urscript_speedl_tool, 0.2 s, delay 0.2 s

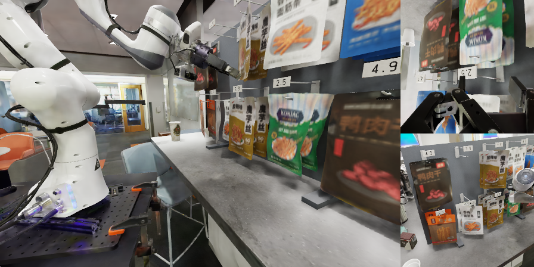R 124 -86 563, 81 51 -29, 33 1 94, 60. Camera 291, -1 19 98, 100 3 0

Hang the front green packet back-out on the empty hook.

speedl(in_tool([0.006, 0.008, 0.049, 0.00, 0.00, 0.00]), a=5)
rq_move(82)
